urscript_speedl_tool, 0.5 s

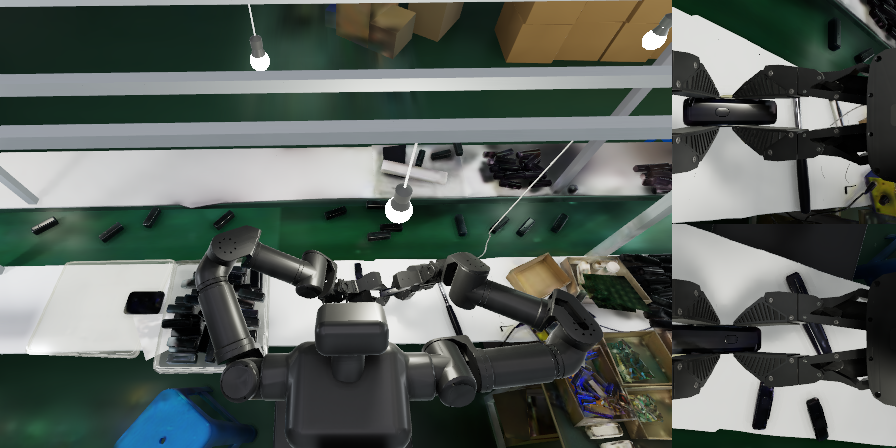R 213 1182 463, -35 93 8, -24 -17 96, 28. L 166 1191 453, 64 72 28, 23 17 -96, 27. Camera 1341, 0 85 52, 100 0 0

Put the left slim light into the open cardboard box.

speedl(in_tool([0.003, -0.001, 0.000, 0.00, 0.00, -0.01]), a=5) # right
rq_move(220) # right
speedl(in_tool([0.000, 0.000, 0.000, 0.00, 0.00, 0.00]), a=5) # left
rq_move(98) # left
